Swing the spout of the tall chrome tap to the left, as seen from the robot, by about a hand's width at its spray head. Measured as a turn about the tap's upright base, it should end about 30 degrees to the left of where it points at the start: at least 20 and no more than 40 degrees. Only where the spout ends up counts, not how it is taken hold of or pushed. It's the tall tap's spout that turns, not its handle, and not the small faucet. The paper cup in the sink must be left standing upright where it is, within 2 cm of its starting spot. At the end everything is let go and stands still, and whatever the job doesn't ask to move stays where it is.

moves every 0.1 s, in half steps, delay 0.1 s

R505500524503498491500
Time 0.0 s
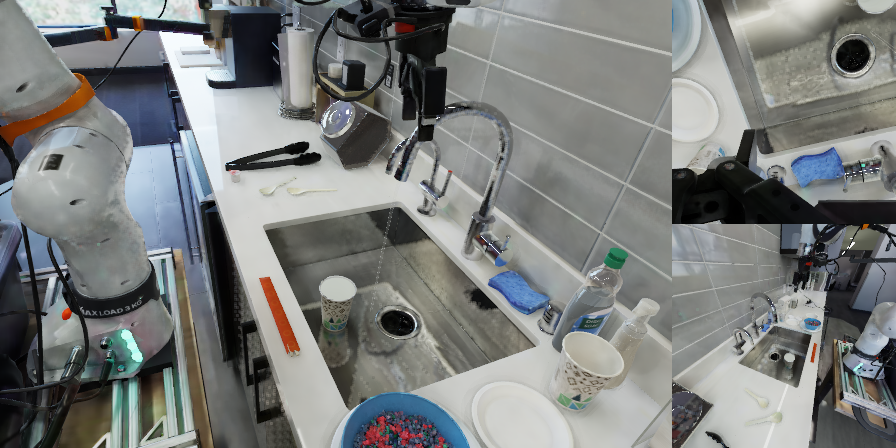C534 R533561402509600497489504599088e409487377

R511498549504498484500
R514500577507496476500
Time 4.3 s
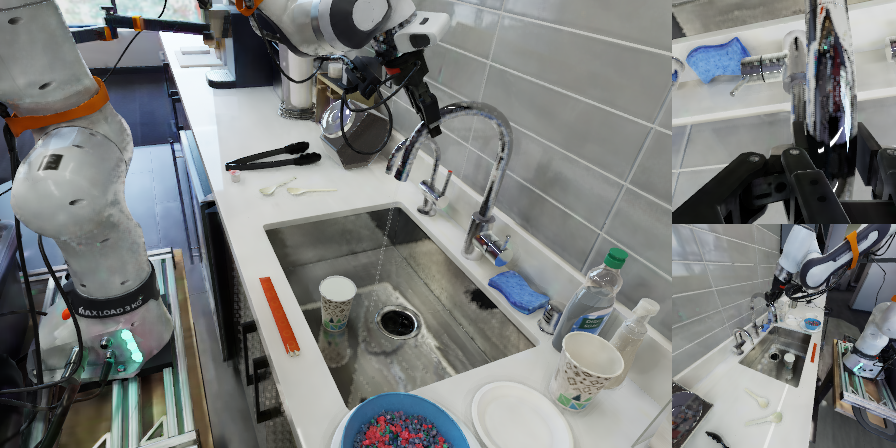C534 R551577449549587509483500599031e423487387

R499500499500500500471
R499500499500500500471
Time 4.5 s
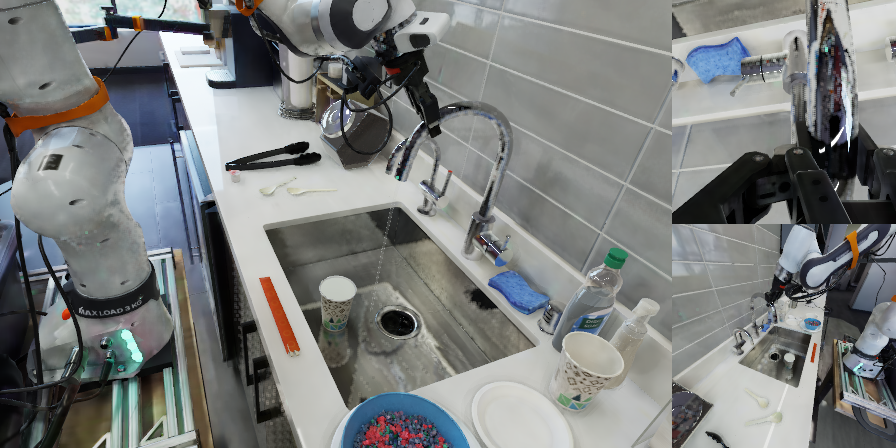C534 R551577449549587509483500599029e423487387

R499500499500500500471
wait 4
R496500518500514500490
R495500540500528500490
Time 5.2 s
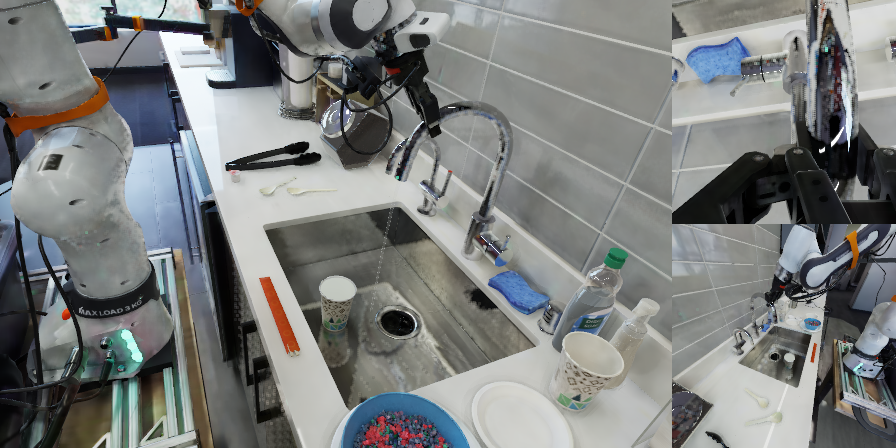C534 R551577449550586508484500599029e423487387

R496500560500542500490
R497500569500550503490
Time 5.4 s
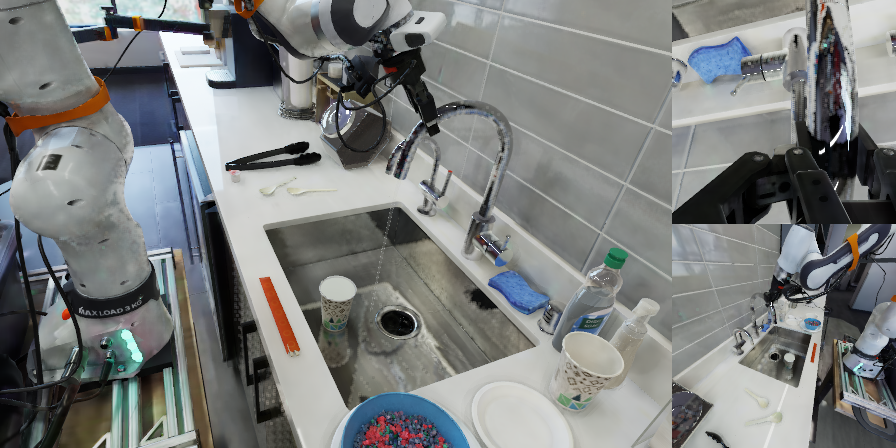C534 R551577451551586505490500600029e424487388

R503500569499550504490
R506500564499546504490
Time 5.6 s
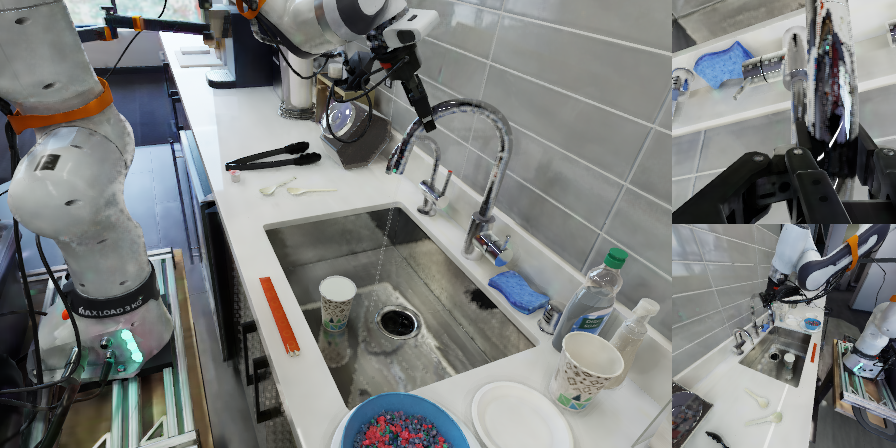C534 R551577456552586499502500600029e426488390

R508500555499538504490
R508500538499528504490
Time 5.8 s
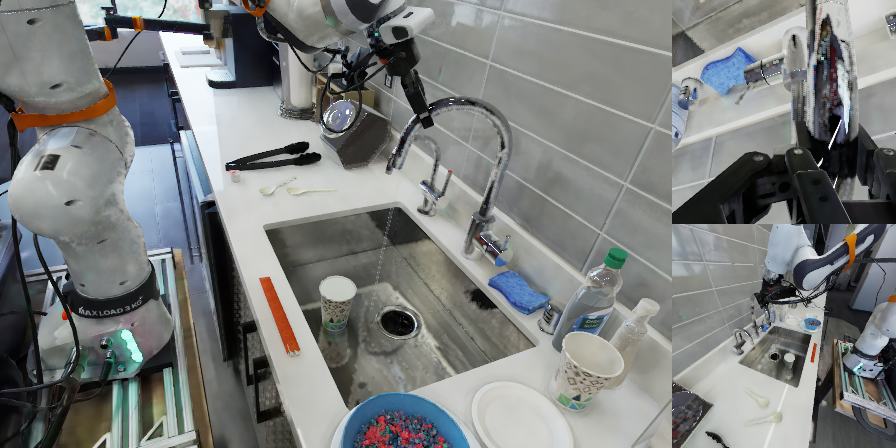C534 R551577460551586494512500599029e430488391

R508500532500522503490
R509500528500520503490
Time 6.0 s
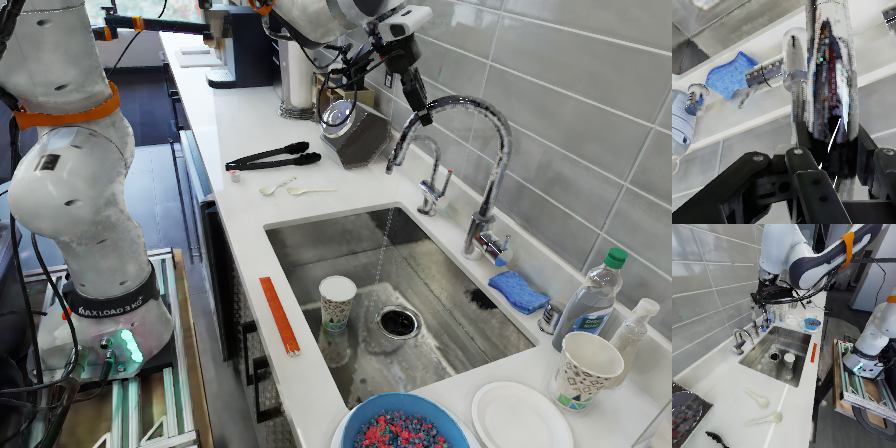C534 R551577463550586491519500598029e433489393

R509500528500520503490
R512500528500520503490
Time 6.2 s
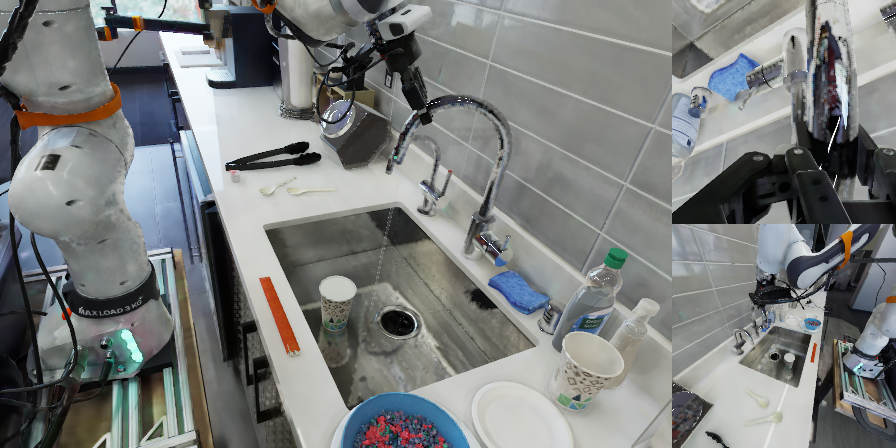C534 R551577464550586489522499597029e435490393

R512500528500520503490
R510500527500520503490
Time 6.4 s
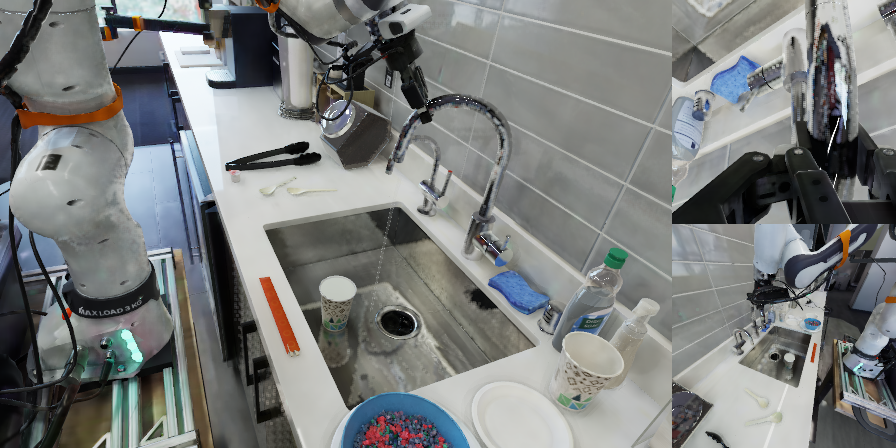C534 R552577466549586487526499596029e436490394

R512500525500518503490
R510500518499514501490
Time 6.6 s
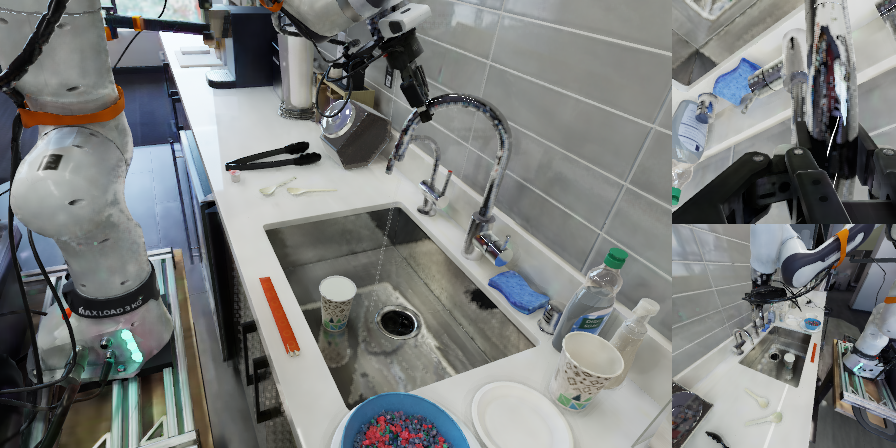C534 R552577467549586486530499595029e438491395

R509500514499510501490
R507500510499506501490
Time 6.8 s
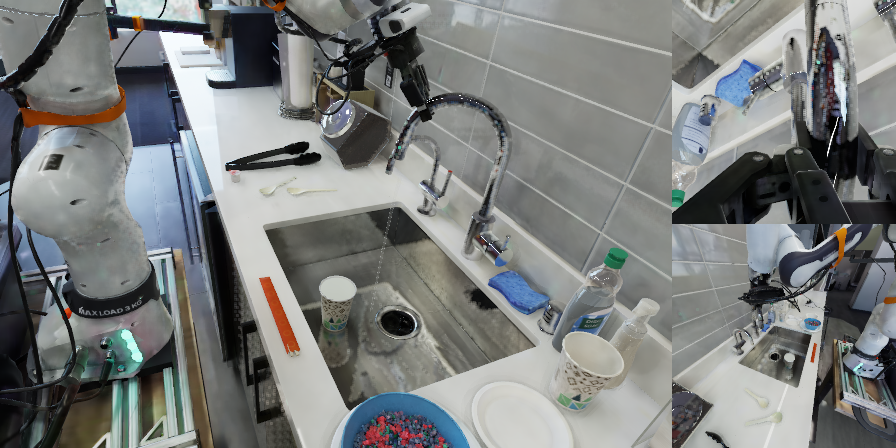C534 R552577468548586484532499595029e440491396

R507500507
R506500506
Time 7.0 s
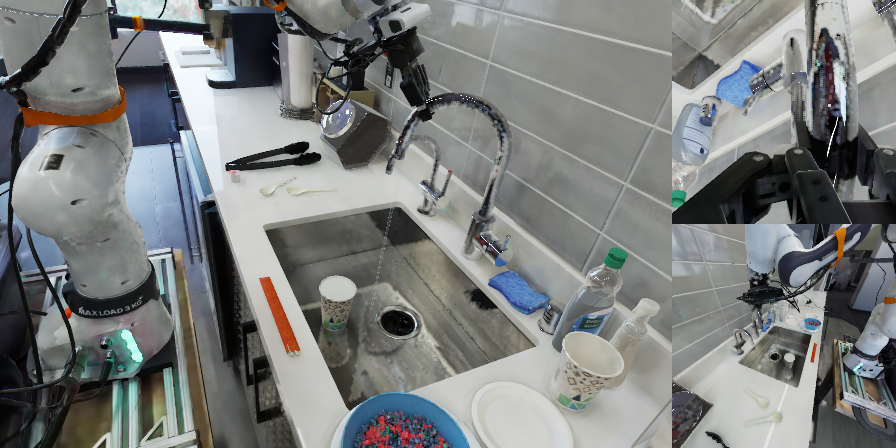C534 R552577469548586484533499594029e440491396

R506500506
R506500506
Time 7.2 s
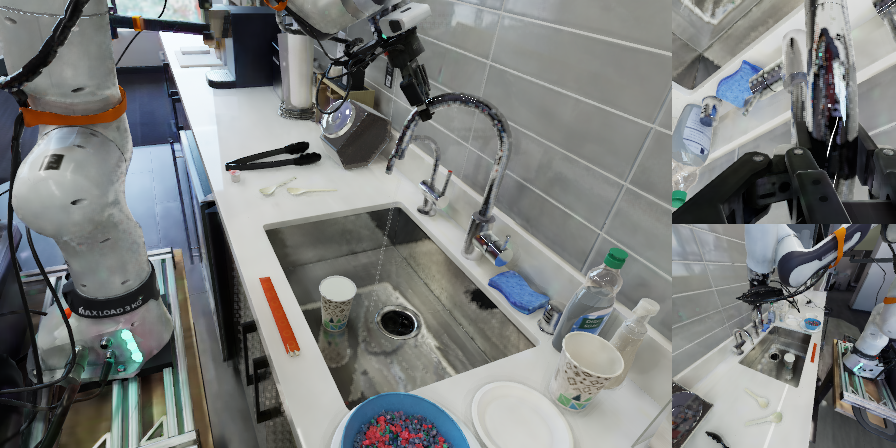C534 R553577469548586484534499594029e440492396

R506500503
R504500501
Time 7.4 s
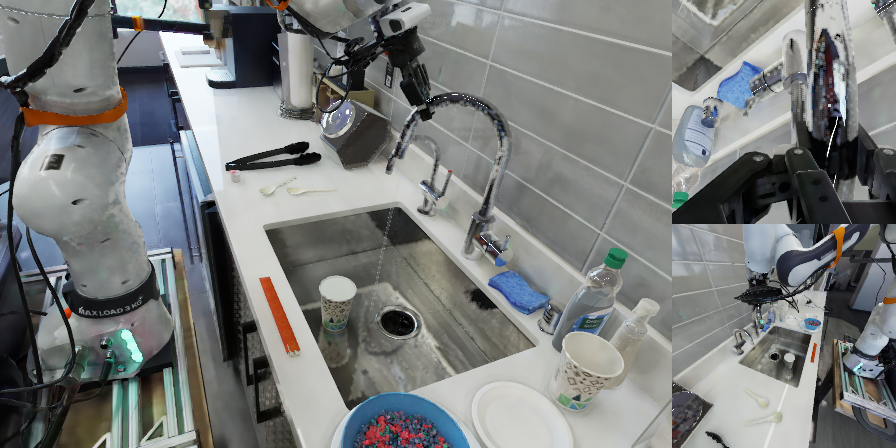C534 R553577469547587483535499594029e441492396

hold
R503500497
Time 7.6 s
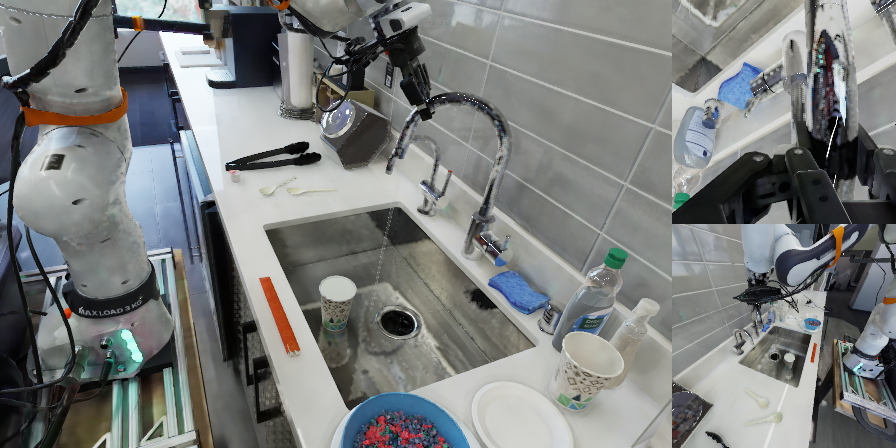C534 R553577470547587483536499593029e442492397

R503500497
R503500497
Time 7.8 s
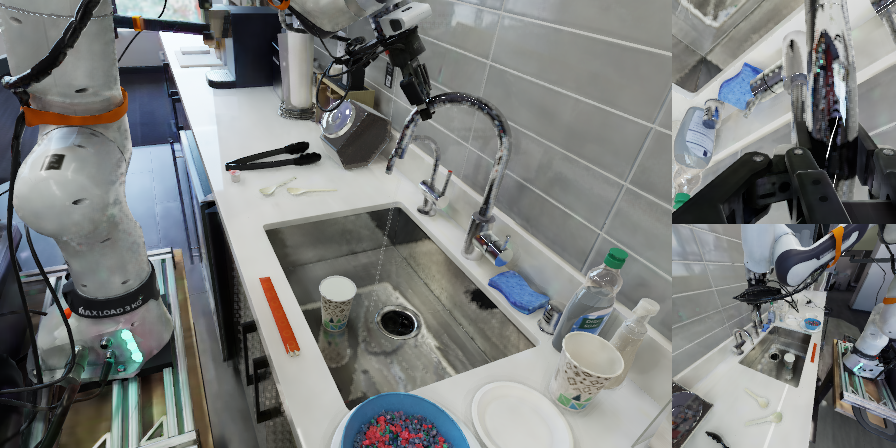C534 R553577470547587483536499593029e442492397

R503500497
R503500497
R503500497
